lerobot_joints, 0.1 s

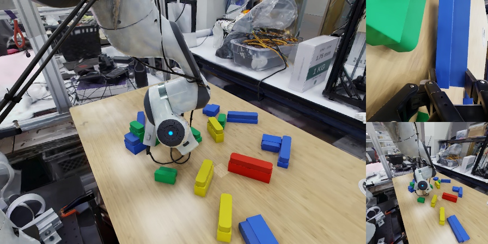R joints -8 36 20 -124 120 143 -64, 579 225 30, 48 71 -52, 46 30 83, 38. Camera 220 -395 524, 43 71 -56, 83 -55 -5
{"j1.pos": -8.1, "j2.pos": 35.6, "j3.pos": 19.7, "j4.pos": -123.8, "j5.pos": 120.2, "j6.pos": 142.9, "j7.pos": -63.9, "grip.pos": 44}

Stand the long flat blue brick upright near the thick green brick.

{"j1.pos": -8.2, "j2.pos": 35.5, "j3.pos": 19.7, "j4.pos": -124.1, "j5.pos": 120.2, "j6.pos": 143.0, "j7.pos": -63.9, "grip.pos": 0}
